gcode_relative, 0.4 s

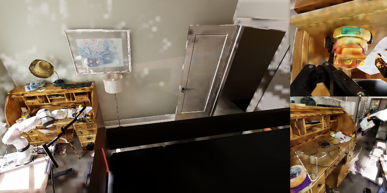R 441 -675 63, 65 -36 -67, 51 86 3, 67. Camera -1436 -919 1466, 79 -31 -53, -37 -93 0

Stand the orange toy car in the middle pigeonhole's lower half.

G91 G1 X0.5 Y-0.3 Z-0.6 A-0.2 B0.0 C-0.1 S24.5
